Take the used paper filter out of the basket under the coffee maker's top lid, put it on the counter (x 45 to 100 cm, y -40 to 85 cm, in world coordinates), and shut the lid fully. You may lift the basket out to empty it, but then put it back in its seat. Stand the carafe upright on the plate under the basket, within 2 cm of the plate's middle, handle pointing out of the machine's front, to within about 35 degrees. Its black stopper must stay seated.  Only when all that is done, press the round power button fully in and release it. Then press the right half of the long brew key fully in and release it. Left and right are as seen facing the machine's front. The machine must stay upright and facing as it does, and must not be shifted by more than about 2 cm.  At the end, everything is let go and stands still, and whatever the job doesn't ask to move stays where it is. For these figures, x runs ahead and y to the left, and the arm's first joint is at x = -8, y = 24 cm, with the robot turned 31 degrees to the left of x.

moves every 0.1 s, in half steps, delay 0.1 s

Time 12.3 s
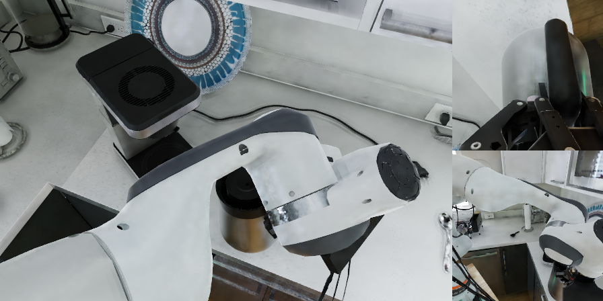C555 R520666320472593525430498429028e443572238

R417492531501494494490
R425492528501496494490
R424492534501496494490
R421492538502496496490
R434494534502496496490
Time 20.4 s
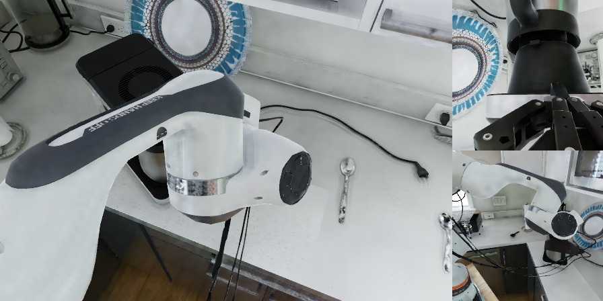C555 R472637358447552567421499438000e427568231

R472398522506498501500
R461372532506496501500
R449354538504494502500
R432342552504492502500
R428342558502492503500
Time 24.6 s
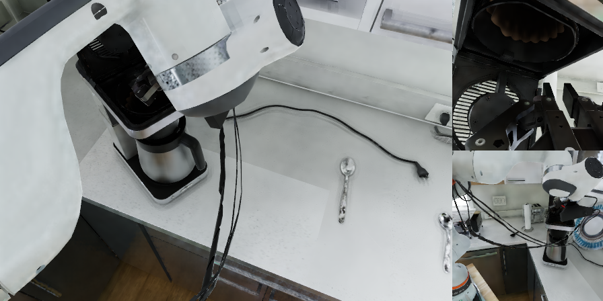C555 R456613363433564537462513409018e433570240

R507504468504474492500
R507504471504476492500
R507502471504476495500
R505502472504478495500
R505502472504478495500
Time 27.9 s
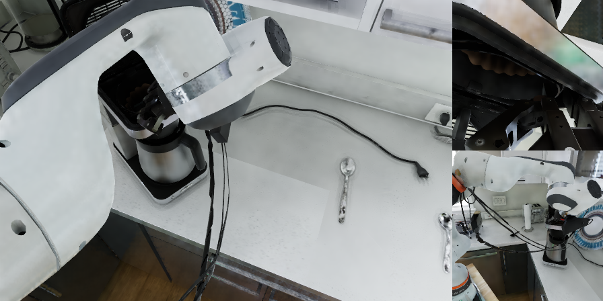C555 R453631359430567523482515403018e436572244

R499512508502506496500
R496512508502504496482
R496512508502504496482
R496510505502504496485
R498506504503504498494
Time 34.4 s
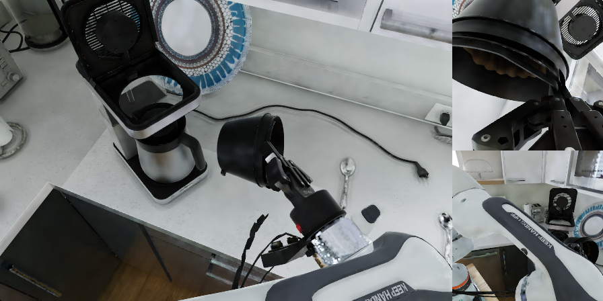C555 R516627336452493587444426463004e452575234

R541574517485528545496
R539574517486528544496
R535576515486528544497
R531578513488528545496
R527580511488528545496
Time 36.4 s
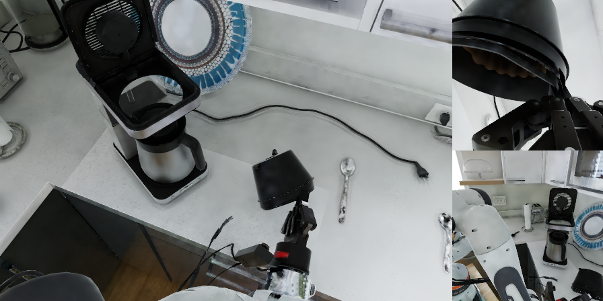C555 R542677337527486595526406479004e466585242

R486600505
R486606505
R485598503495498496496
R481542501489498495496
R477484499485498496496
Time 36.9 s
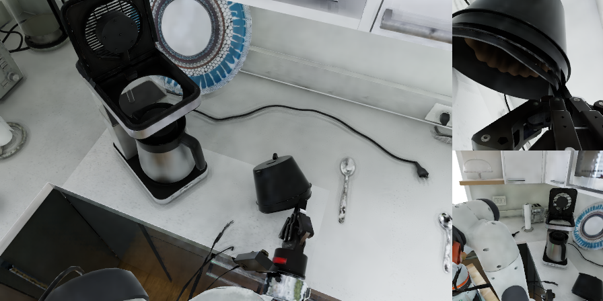C555 R543686338528483594528407475004e473592245

R481472497490494510496
R487468495494492526496
R489484491500490542496
R490502490503488549497
R489480488504486548497
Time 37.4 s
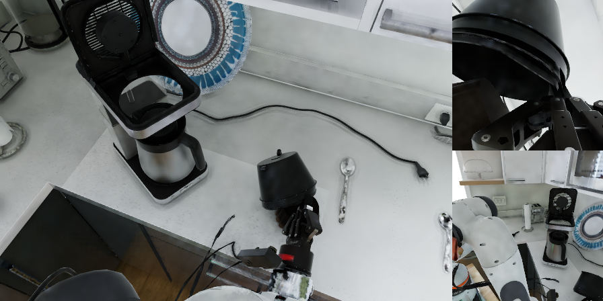C555 R546681338529483594538412473004e471590244

R489452491502486545497
R485410496499488530497
R479378498494490519497
R469406497490490510497
R462446495487492506497
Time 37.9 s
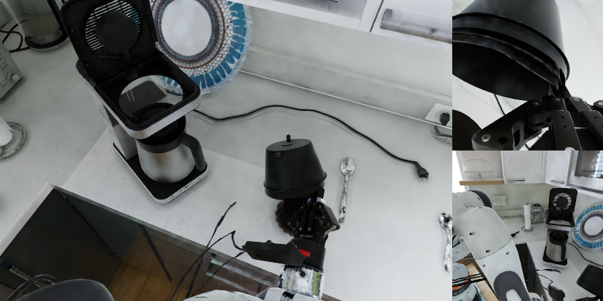C555 R550667337529481594556424467004e467586241

R457492491486494505497
R458520488486494505497
R460530489487494506497
R464526491488494504497
R470516492491496504497
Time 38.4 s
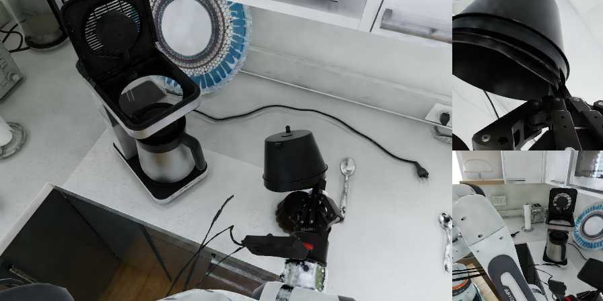C555 R548662337527484595557424470004e461581239

R481504494494498502497
R489496495
R496494498
R500496500
hold
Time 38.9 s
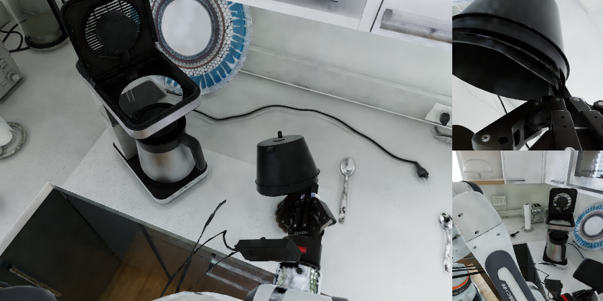C555 R545663336526487596559423474004e459579238

R504502502
R504504502
R504504502
R504504502
R504504502
R504504502
R504504502
R502504503
R502502503
R504500502
R504498502
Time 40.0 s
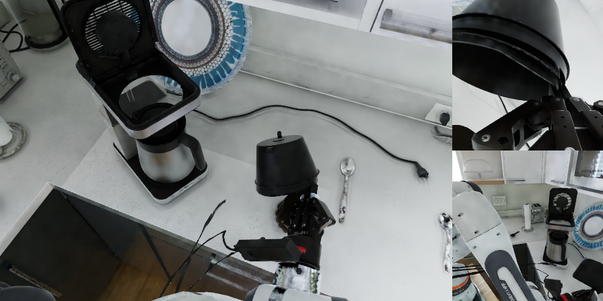C555 R544664336526488596559424474004e459579238

R504498502
R504498502
R504498502
hold
hold
hold
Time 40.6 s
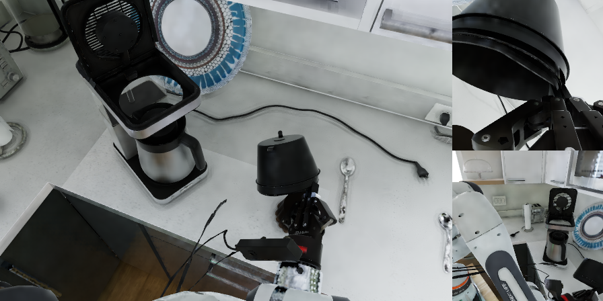C555 R545664336526487596559423474004e459580238

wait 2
R488484501500494486497
R480468502499490471497
R471454503499484460497
R467446501497482453497
R463442499497482451497
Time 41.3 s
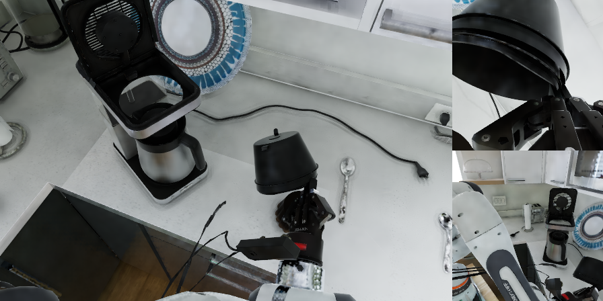C555 R543660338520485597551417476004e459579238

R462438497496482449497
R459438497496482449497
R458438495496482449497
R457438494497482451497
R457440494497482451497
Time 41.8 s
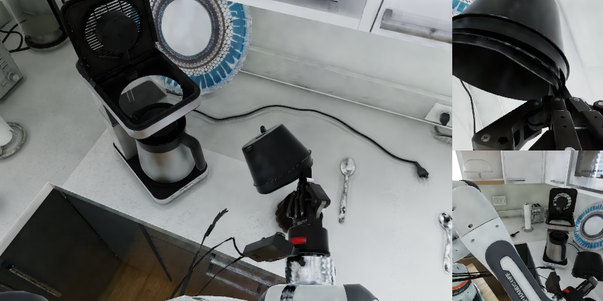C555 R538651339505483598528406482004e457578236

R455442492500482451497
R455442492500482451497
R456444489502480450497
R455444488502480450497
R454444486505480451497
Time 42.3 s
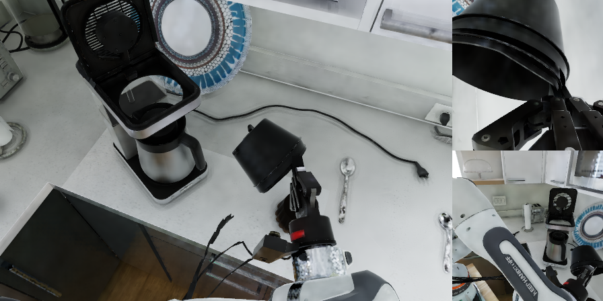C555 R532642340489484598503401484004e455576235

R454444486505480451497
R453446484506480449497
R451446483506480449497
R449446479507478451497
R449446479509478450497
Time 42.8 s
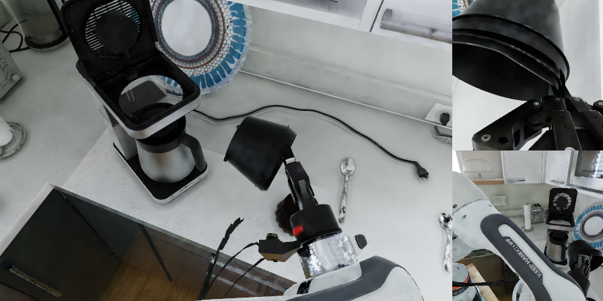C555 R525633339473487595477405480004e452575234

R448446478509476450497
R447448476511476449497
R446448474511476449497
R446448474513476449497
R445450473513476449497
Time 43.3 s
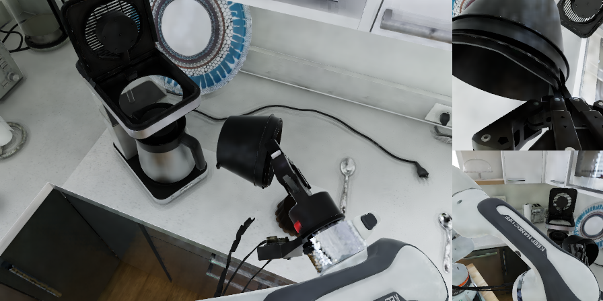C555 R517625337456492590455416470004e450574233

R445450473515476451497
R446452472513476452497
R446452472513474452497
R449452472513474452497
R449452472515474451497
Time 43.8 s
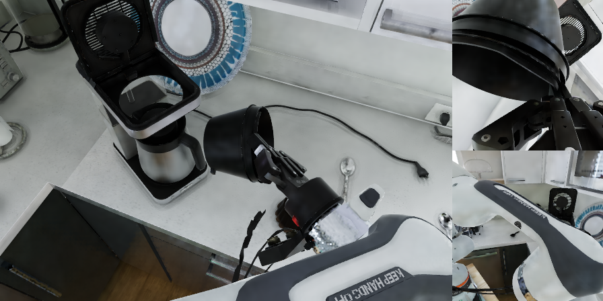C555 R509618334444498583441431458004e448573232

R446450474516474450497
R441450475517472447497
R437450480517472447497
R436452486517470447497
R435456491518470449497
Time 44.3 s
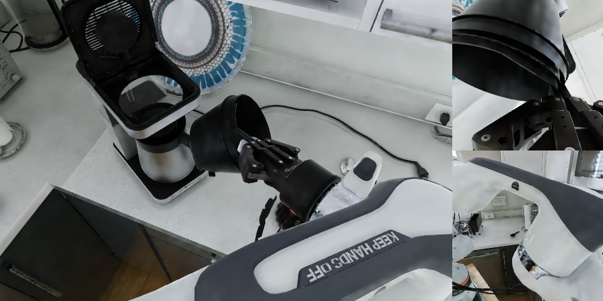C555 R500609330431511572432455442004e444571231

R436460496518470449497
R435464501517470451497
R436468506517470451497
R436470510517472454497
R438472512518472456497
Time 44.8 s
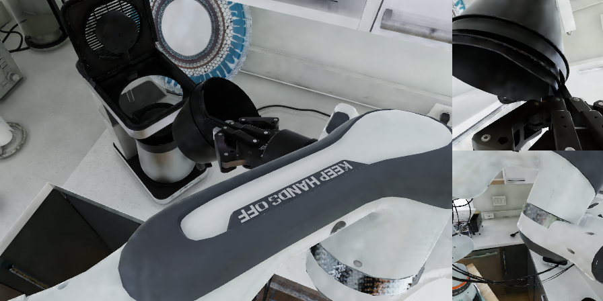C555 R489603331425525561434479428003e439570230

R438476516519472457497
R440480522519472457497
R442484528519472460497
R444488534519472460497
R443492544519472460497
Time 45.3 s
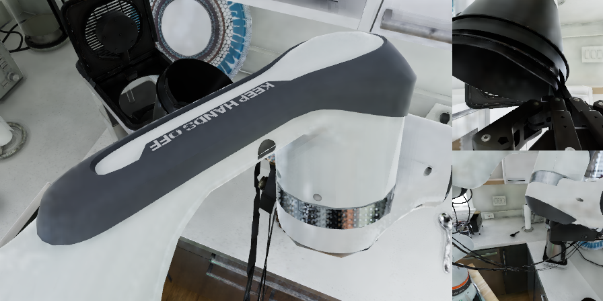C555 R478599334422537551445499417003e436569231

R443494554520472459497
R440496561522472458497
R439496567524472457497
R443506564521474461497
R446514562520474462497
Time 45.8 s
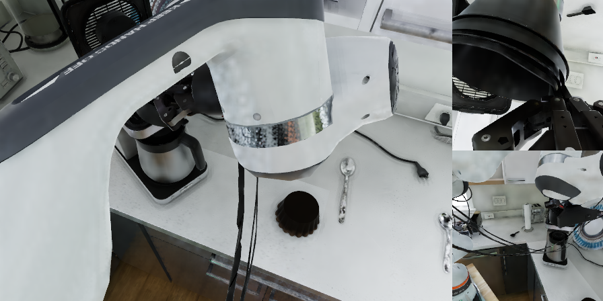C555 R466599344423549541462517409003e434569234

R456532555516478467497
R465544551512482472497
R474564547507488478497
R481578543505492482497
R485592535500496486497
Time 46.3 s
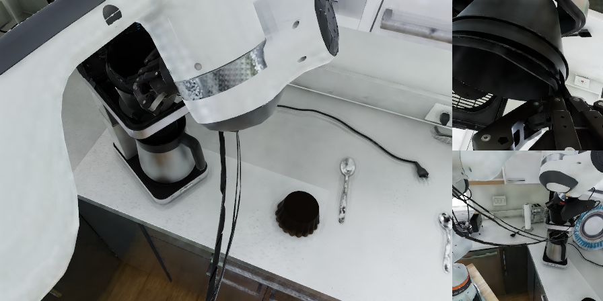C555 R457604352427558535476526407004e432569236

R485596530499498488497
R484588526496498488497
R486576522495498486497
R488556518498498487497
R491546516498498490497
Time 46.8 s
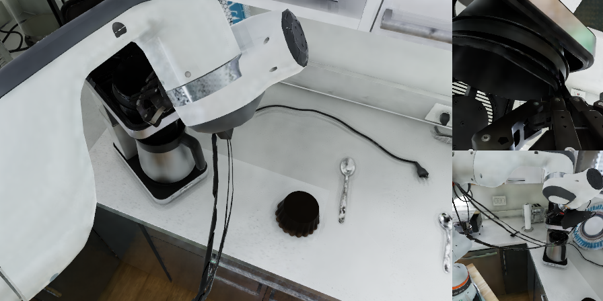C555 R454621357429564530479522405003e434570239

R492538513499500491497
R495536513499500491497
R495530511499500491497
R497534509497500492497
R497538509495500493497
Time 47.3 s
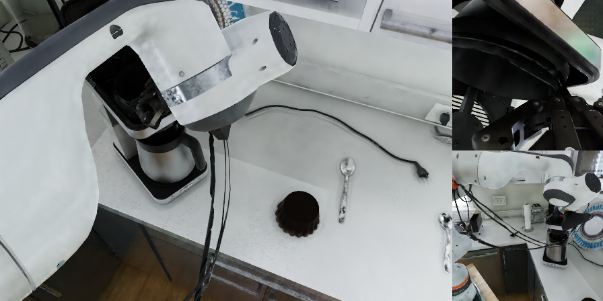C555 R453625359431566529480521404004e434571240

R495542511495500493497
R495542511495502496497
R495532513
R495520511
R497512509500502493497
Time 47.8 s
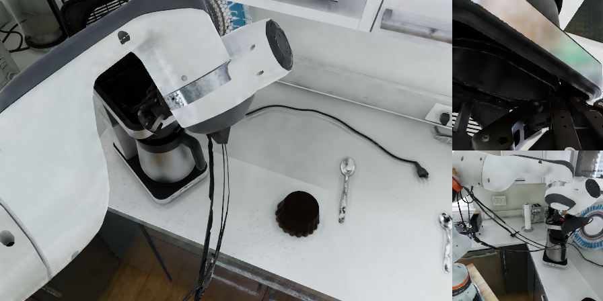C555 R453630359430567526481518403003e435571242

R497506507500502493497
R497506507500502493497
R497506507501502494497
R497506507501502494497
R496506505
R498504501
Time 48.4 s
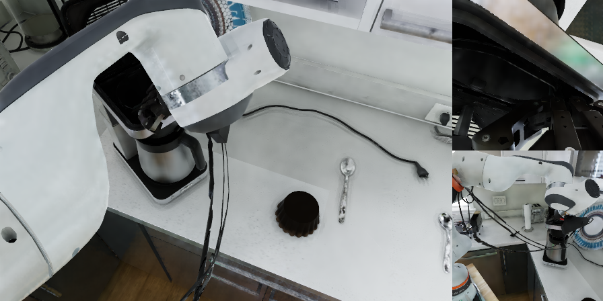C555 R453631360431568526481518404003e435571242

hold
hold
hold
hold
hold
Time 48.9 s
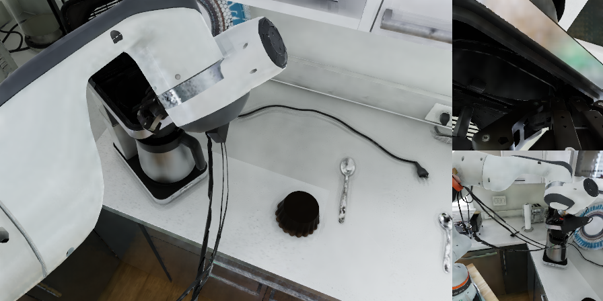C555 R452631360432569527481518404003e435571242

hold
hold
hold
hold
R500498500500500500514
R500498500500500500513
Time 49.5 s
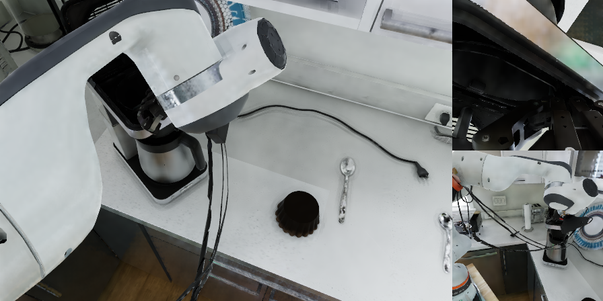C555 R452631360432569527480518404004e434571242

R500498500500500500512
R498496497
R501472492
R507446485497498502500
R510424483495504503540
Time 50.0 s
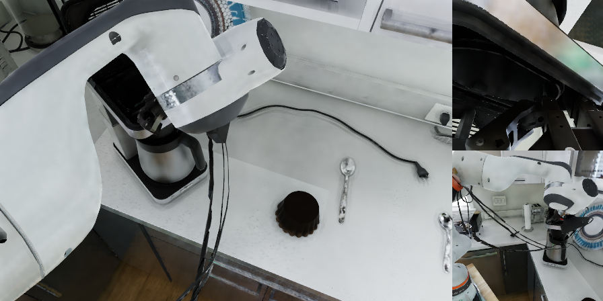C555 R453632361433569528480519404017e434571242

R510408483493508505540
R506406488491520504540
R499408496491532504540
R494412502489540505540
R493416507489546505540
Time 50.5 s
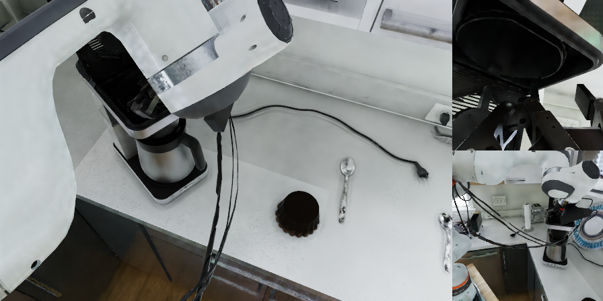C555 R455618360437571533468515407049e431570239

R495420513491550504533
R493426515490552502525
R491430516490552502516
R489434515490552502508
R489438515490552502500
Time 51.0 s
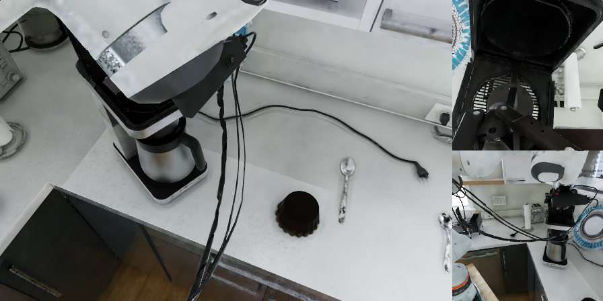C555 R455603364449573546440509421087e424568233

R490444514488552501500
R493452517487552499500
R492458520484552499500
R489462527484552499500
R488464532484552499500
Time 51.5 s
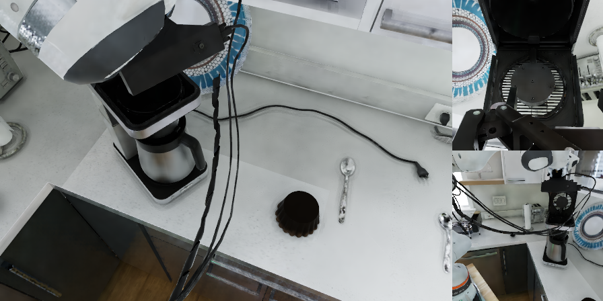C555 R453592368463574556419504442087e417567229

R486464539486552498500
R488464545486554498500
R487464548487554499500
R489466551487554499500
R492466555487554502500
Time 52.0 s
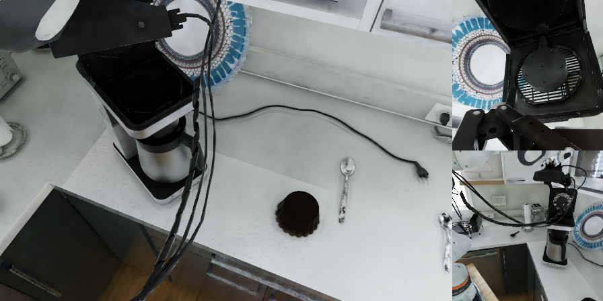C555 R448586375486580558403501475087e414567230

R496466561487554502500
R494468568490548502500
R492470572491542504500
R484478575495528506500
R477486575494516509500
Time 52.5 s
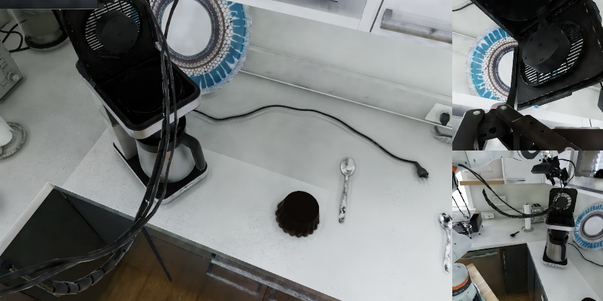C555 R442581385506583555400503506087e417568237

R485516559494506509500
R495542542494502509500
R509566523495502506500
R514578512
R513560505
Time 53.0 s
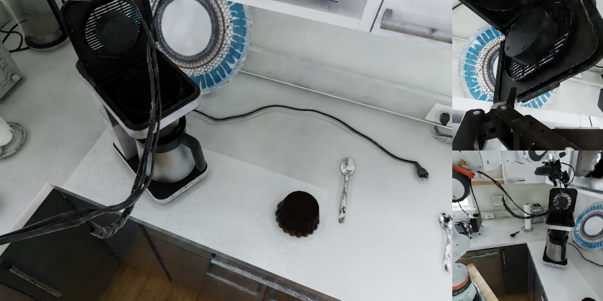C555 R438586394505584554400500510087e424571245

R513540498
R532518468504502509500
R549508441510500518500
R560504429510498518500
R573514415514498520500
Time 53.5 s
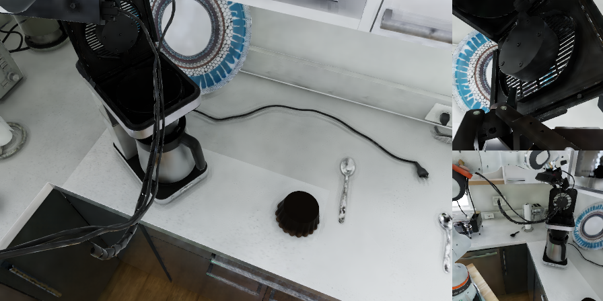C555 R439592393498583556401492509087e422570242

R568526411518496522500
R554530423517496520500
R554542423518494522500
R549548424520494525500
R540544435518492522500
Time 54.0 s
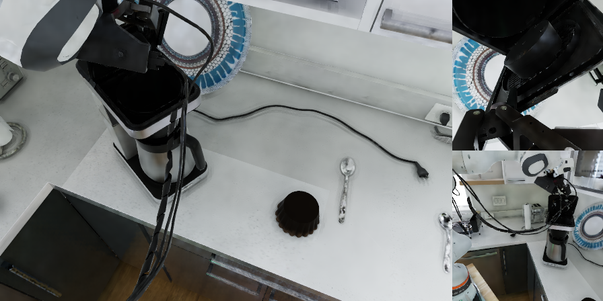C555 R450595381483575564404474505087e414567231

R537552438519492523500
R529558441521490527500
R517550451519490523500
R515558451520488525500
R508562453522486528500
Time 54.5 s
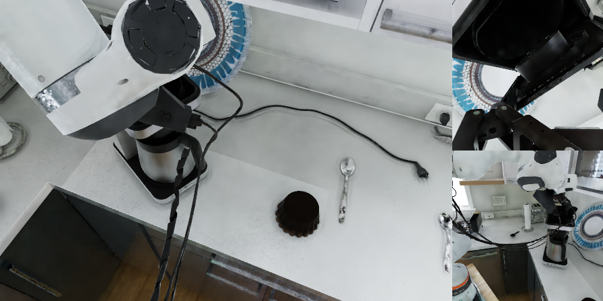C555 R459605372470563572410457500087e412567226

R500556458521486527500
R500562461518486522500
R497564468515486519500
R498552470512486514500
R501540470509488509500
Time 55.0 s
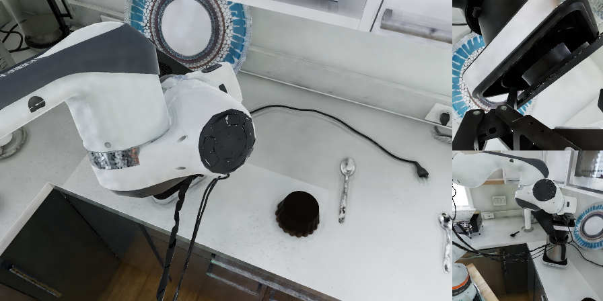C555 R464618365460551576417445493087e413567224

R508520465508488504500
R514504461507490503500
R523510450508484494460
R531524439506478488460
R526526446505478487460
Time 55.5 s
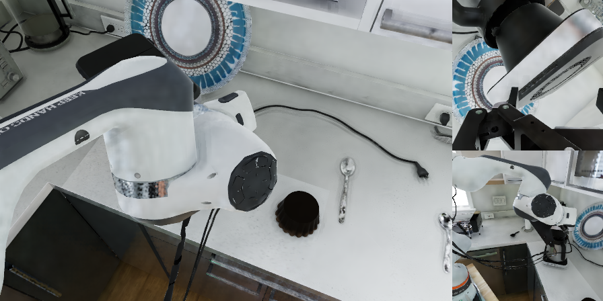C555 R468624359458549576418444491084e415567224

R528538442503476483460
R530546442502472479460
R537556438503468476460
R527544452502472482460
R530548452502472482462
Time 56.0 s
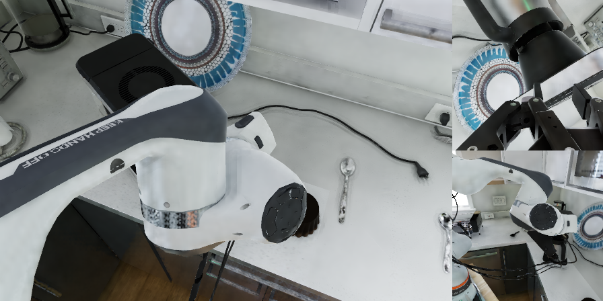C555 R476631348457553573413455481034e417567223

R529554451501470480471
R531560447502468479480
R529572451503468476489
R524582457503468476500
R513578466502470479500
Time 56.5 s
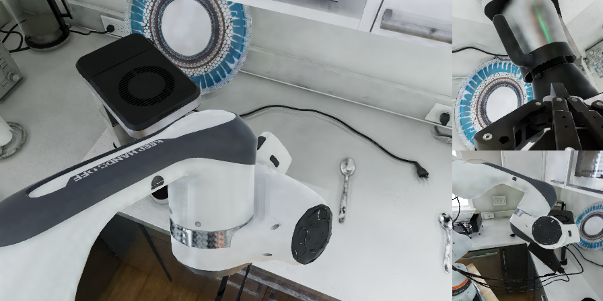C555 R482642340456559568410467471000e421567225

R501582480502472482500
R494588492502474482500
R492592499502476479500
R486598508502478479500
R480600514501478480500
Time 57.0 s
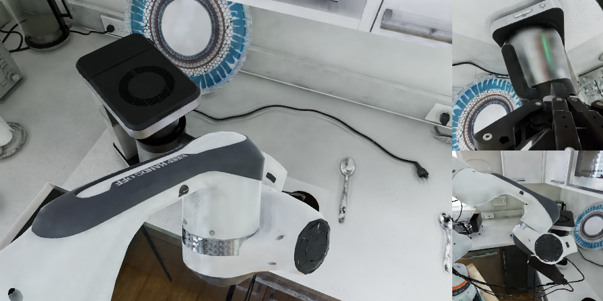C555 R482658337454563563412477459000e426567228

R477600519502478482500
R481572518502482486500
R482572520502482486500
R483574521504482485500
R480586524506482484500
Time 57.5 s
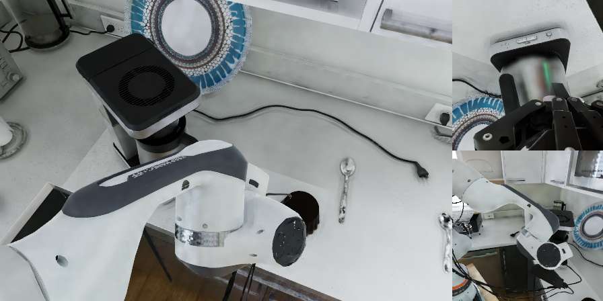C555 R479674338455568558414484452000e430568233

R482568520506484488500
R480572524506484488500
R481574525506484488500
R479584529507484485500
R481568525506486488500
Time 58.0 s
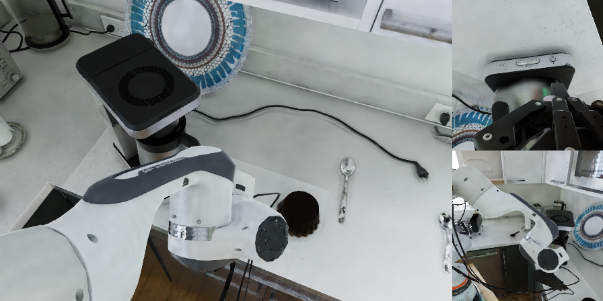C555 R476687340457572554417492445000e434570238

R479570527508488490500
R481564528506488491500
R484558526507490493500
R482552530507492495500
R483544531508494497500
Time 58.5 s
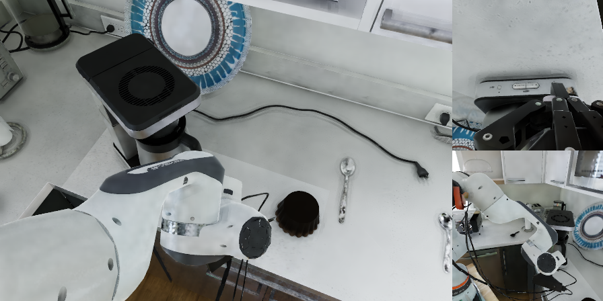C555 R473699342459575552419496441000e438572243

R484536533509496499500
R487528534509498499500
R490522531510498500500
R492518530508498501500
R493516532508498501500
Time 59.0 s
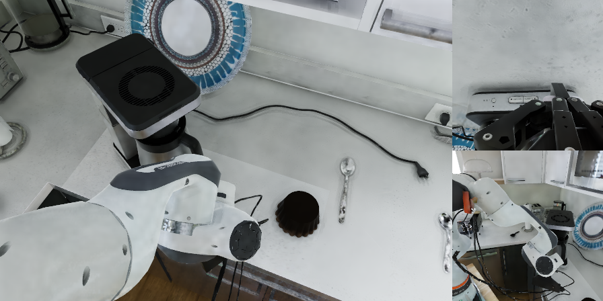C555 R470706344459575553419498441000e441574247

R493514532508500501500
R492514535510500500500
R494510533508498501500
R496506529507498500500
R499502527507496500500
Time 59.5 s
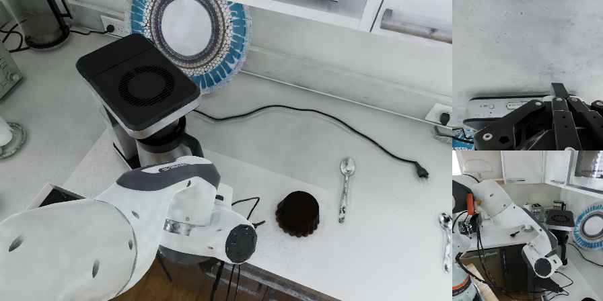C555 R468709345460574554418498442000e442575249

R501500526507496500500
R501500526507496500500
R500500524507496500500
R499500523506498501500
R500502514
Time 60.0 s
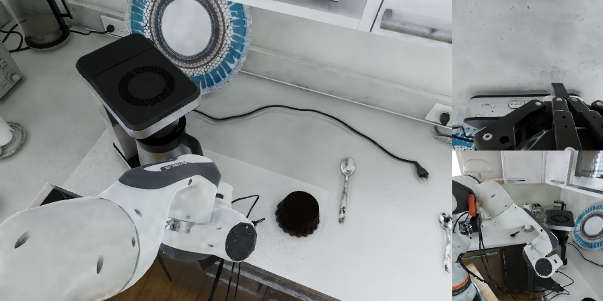C555 R468709347460573555419499442000e443576249

R500500507
hold
hold
R500496497
R500496497
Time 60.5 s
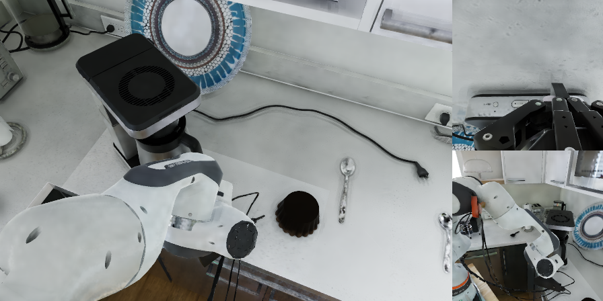C555 R468709349459572556419500441000e444577251

R500496497
R500496497
R500496497
R498496497
R498496497
R496498498
R498498497
R498498497
R498498497
R498498497
R498498497
R498498497
R498498497
R492498499500498500500
R487498502
R486498500
R482498503500496500500
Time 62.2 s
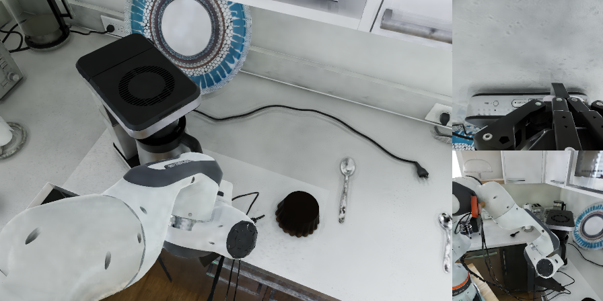C555 R468709349459572556419500441000e444577250

R481500504
R483500504
R482500503500496500500
R481502504
R482502503500496500500
